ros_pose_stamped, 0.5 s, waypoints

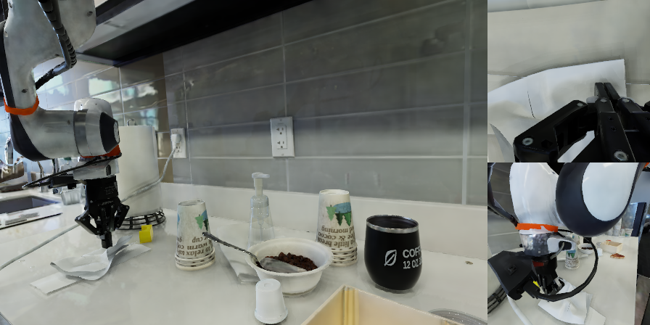R 414 -351 33, 1 1 -100, 25 -97 -1, 4. Camera -311 -142 275, 72 -69 -9, -70 -72 -6
pose: {position: {x: 0.4141, y: -0.3513, z: 0.0330}, orientation: {x: -0.992, y: -0.124, z: -0.005, w: 0.005}}
gripper: {position: 0.0044}

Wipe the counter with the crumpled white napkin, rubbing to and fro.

pose: {position: {x: 0.4112, y: -0.3466, z: 0.0190}, orientation: {x: -0.992, y: -0.126, z: -0.001, w: 0.003}}
gripper: {position: 0.0040}
